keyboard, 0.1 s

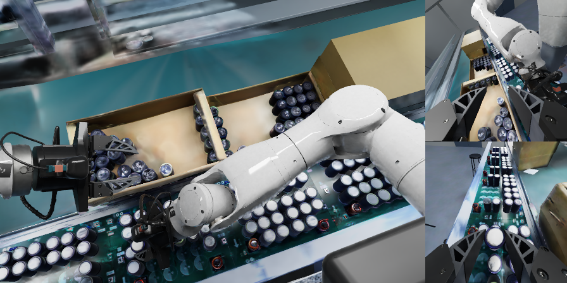R -178 699 79, -69 69 -23, -31 0 95, 35. L -154 482 199, 76 59 29, 4 40 -91, 52. Camera 834, 0 89 46, 100 0 0

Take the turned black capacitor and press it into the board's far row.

R> d1 f5 s1 x35 L> x1
